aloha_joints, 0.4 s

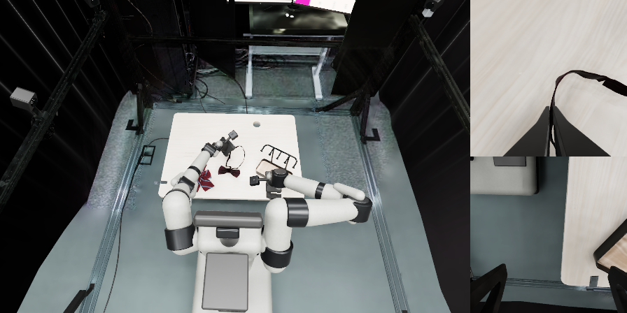R joints -53 72 -75 -140 -7 57 -58, 298 -181 165, -3 0 -100, 100 0 -3, 89. L joints -30 6 -28 -56 0 22 -38, 612 12 48, 40 -59 -70, -83 -56 1, 3. Camera -199 -27 1287, 52 2 -85, 3 -100 0
[-0.531, 0.098, -0.485, -0.972, -0.003, 0.389, -0.663, 0.04, -0.934, 1.261, -1.313, -2.450, -0.124, 1.001, -1.013, 0.99]

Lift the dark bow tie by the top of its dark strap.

[-0.539, 0.104, -0.484, -0.966, -0.001, 0.398, -0.662, 0.00, -0.934, 1.261, -1.313, -2.450, -0.124, 1.001, -1.013, 0.99]
